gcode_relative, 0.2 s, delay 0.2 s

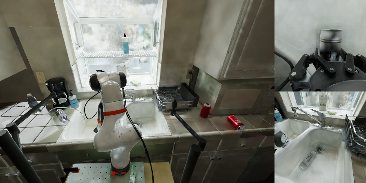R 355 159 -231, 0 0 -100, 63 78 0, 70. Camera -478 -87 735, 88 -2 -48, -3 -100 0

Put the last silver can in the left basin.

G91 G1 X-0.1 Y0.3 Z45.7 A0.0 B0.0 C0.0 S70.4
